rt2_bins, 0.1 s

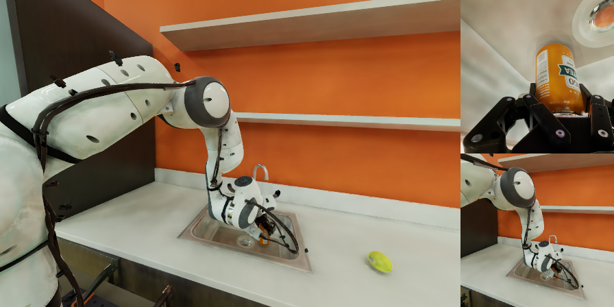R 617 -352 69, 48 -27 -83, 50 86 1, 57. Camera -94 -348 539, 95 25 -15, 27 -96 5

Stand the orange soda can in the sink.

0 128 128 128 128 128 128 204
